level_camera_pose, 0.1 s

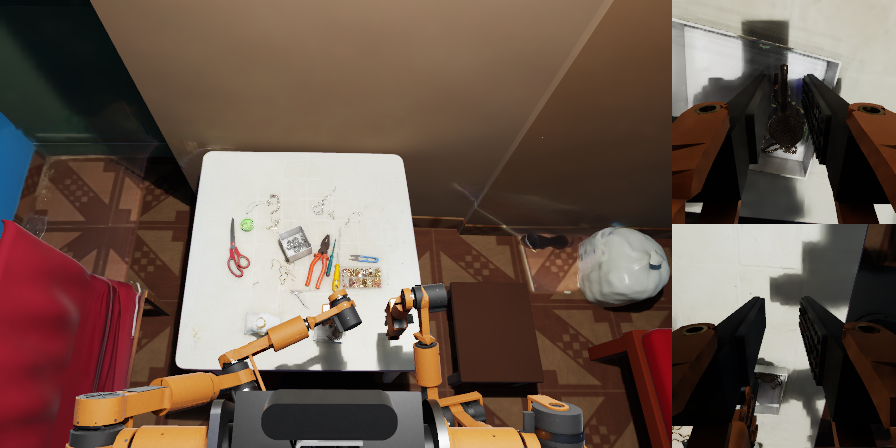R 187 1352 286, 0 100 0, 8 0 -100, 23. L 29 1479 329, 0 100 0, 99 0 12, 21. Camera 1496, 2 91 42, 100 -2 0
R547838322500600500508500400023 L507870332500600500599500512021

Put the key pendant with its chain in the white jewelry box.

R547838322500600500508500400025 L507870332500600500599500512005
